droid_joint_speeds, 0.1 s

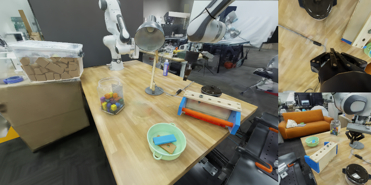R joints -3 22 -5 -120 17 140 -55, 579 -62 150, 2 13 -99, -56 82 10, 3. Camera 226 590 437, 69 -53 -49, -61 -79 -2

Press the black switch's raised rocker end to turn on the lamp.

[0.26, 0.96, -0.29, 1.20, -0.26, -0.76, 1.02, 0.98]
